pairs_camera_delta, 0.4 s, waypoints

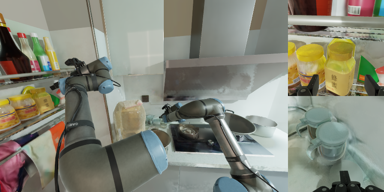R 196 259 1277, -56 50 66, 57 -35 74, 1. L -482 -52 583, -92 39 5, -7 -30 95, 71. Camera 757, -6 -95 -30

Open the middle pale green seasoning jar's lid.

R: position x=-46 y=+10 z=+54 rotation rx=+0.7 ry=-1.8 rz=-2.9 grip=-1 | L: position x=+0 y=+0 z=+0 grip=+1
